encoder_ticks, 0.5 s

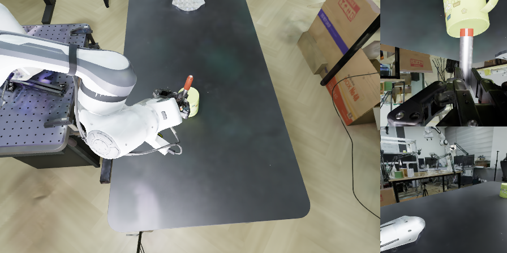R joints -91 67 61 -100 5 132 -99, 604 -274 197, 49 69 -53, -77 63 9, 16. Camera 589 -683 768, 5 46 -89, 100 -7 2
1016,2805,2741,908,2106,3551,927,16

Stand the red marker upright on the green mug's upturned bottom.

1004,2972,2785,937,2130,3495,801,0
